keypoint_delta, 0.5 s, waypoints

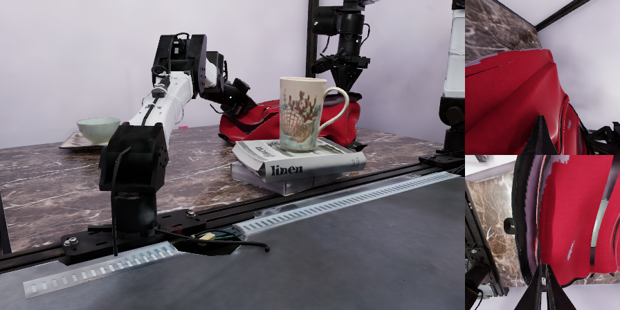R 293 113 1104, -8 100 -3, -50 -1 87, 8. L 66 166 1237, 73 32 61, 47 -87 -11, 0. Camera 269, 0 25 97, 100 1 0

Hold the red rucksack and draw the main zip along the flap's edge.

R512502521499500503501500493 L499512497498508499498508497
